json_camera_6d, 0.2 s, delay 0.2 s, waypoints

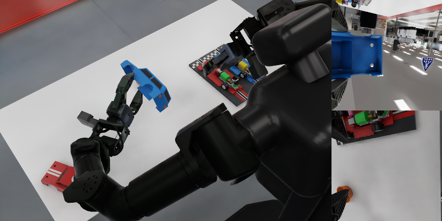R 164 -134 1441, -45 44 78, -76 26 -59, 84. L -87 -103 1305, 39 -82 41, -25 -52 -82, 80. Camera 1170, -1 -62 -78
{"right": {"position": [0.164, -0.134, 1.441], "rotation": [0.462, 0.860, -0.216, -0.764, 0.263, -0.589], "gripper": 0.084}, "left": {"position": [-0.087, -0.103, 1.305], "rotation": [-0.887, -0.220, 0.407, -0.246, -0.521, -0.817], "gripper": 0.080}}

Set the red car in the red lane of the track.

{"right": {"position": [0.126, -0.132, 1.403], "rotation": [0.441, 0.864, -0.242, -0.744, 0.201, -0.637], "gripper": 0.084}, "left": {"position": [-0.064, -0.107, 1.325], "rotation": [-0.862, -0.110, 0.495, -0.373, -0.522, -0.767], "gripper": 0.068}}
